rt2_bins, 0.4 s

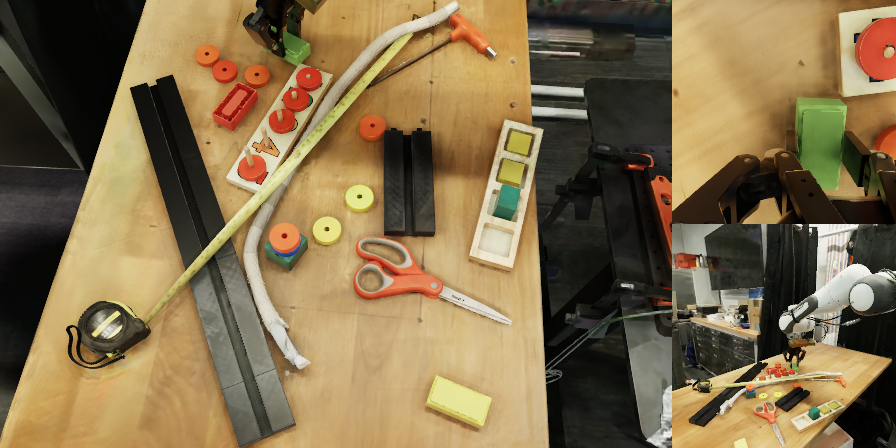R 707 -165 23, 0 1 -100, 48 88 0, 31. Camera 574 450 685, 5 -44 -90, -100 -8 -1

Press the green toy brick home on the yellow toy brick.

0 125 133 164 128 128 128 254
